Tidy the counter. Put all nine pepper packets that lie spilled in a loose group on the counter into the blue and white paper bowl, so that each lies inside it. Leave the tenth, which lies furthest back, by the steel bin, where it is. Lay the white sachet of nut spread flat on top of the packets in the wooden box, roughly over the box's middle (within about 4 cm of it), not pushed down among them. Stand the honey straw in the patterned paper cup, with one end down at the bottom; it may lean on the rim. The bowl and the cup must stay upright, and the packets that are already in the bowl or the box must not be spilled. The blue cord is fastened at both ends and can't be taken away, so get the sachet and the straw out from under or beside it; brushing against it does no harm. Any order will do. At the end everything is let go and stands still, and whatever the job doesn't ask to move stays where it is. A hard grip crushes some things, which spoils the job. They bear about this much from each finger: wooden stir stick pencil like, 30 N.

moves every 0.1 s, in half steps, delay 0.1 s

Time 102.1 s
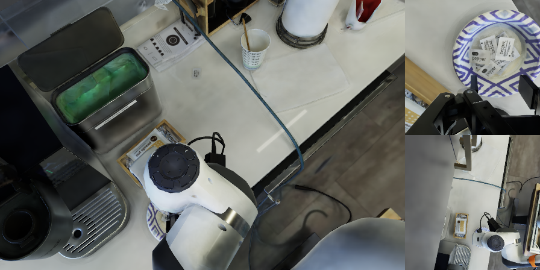C569 R478680277493600500501500400053e574560225

R519442475499502483500
R515468482499502489500
R510486489498500493500
R509492491
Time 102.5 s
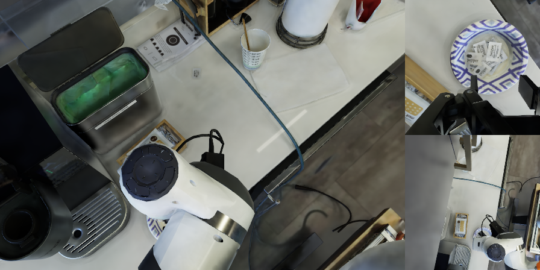C569 R480674275498600501500501400053e576559221

R508492490
R506492489
R503492492
R502492494
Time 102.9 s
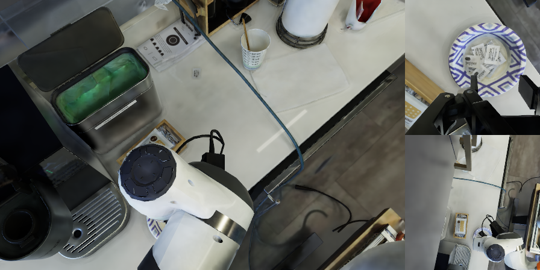C569 R480673274500600500500500400053e576559221

R501494498
R502496501
hold
hold
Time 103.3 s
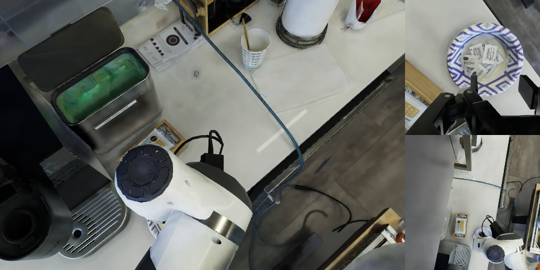C569 R480673274500600500500500400053e576559221

hold
hold
hold
hold
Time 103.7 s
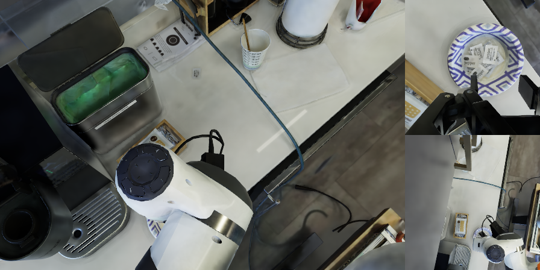C569 R480673274500600500500500400053e577559221

hold
hold
hold
hold
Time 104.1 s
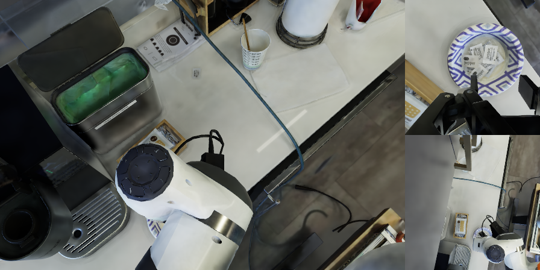C569 R480673274500600500500500400053e576559221

hold
hold
hold
hold
